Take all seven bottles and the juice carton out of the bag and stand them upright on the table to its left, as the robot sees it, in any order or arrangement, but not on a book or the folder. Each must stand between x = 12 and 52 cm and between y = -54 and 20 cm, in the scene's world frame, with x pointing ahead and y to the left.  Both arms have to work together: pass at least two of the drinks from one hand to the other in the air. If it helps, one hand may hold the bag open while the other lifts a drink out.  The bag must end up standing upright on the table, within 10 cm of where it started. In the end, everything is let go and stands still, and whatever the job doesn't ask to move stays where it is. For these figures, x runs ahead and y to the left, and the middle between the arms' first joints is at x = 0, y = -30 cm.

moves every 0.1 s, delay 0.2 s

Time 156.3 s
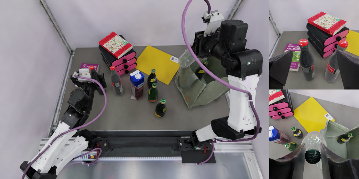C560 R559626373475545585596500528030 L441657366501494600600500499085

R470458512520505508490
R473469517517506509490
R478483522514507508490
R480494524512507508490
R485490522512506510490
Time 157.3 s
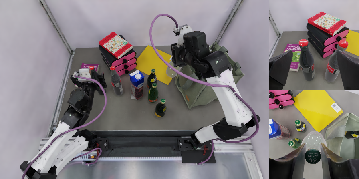C560 R543646375480558579596494528030 L441657366501494600600500499085

R495483522516504512490
R495491522515503511490
R495482521515503511490
R494484522515502511490
R494485523515502511490
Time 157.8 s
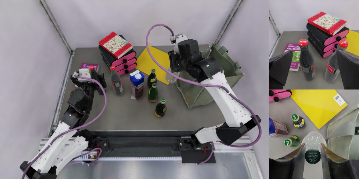C560 R543659376482563576596494527030 L441657366501494600600500499085

R494494525514502511490
R495487522514502510490
R493488522514502510490
R492489524515502510490
R491496526515502510490
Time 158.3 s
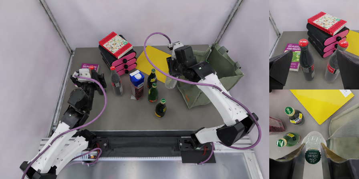C560 R544673377483568571596495528030 L441657366501494600600500499085

R493489524515502510490
R492490524515502509490
R490491525515502510490
R488499526515502509490
R489492524515502509490
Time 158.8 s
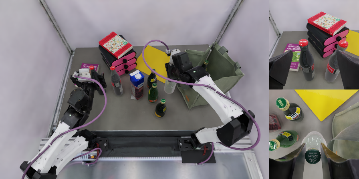C560 R544686377483572568596496528030 L441657366501494600600500499085

R489492524515503509490
R487489526516503509490
R486490527516503510490
R487490525515503509490
R488485525515503509490
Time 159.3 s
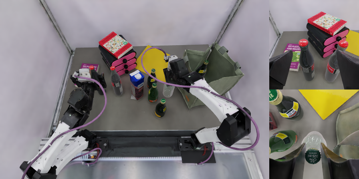C560 R543698377484573566596496528030 L441657366501494600600500499085

R487483526515502508490
R487481526515502508490
R488481526515502508490
R489484524514502507490
R490487521512502507490
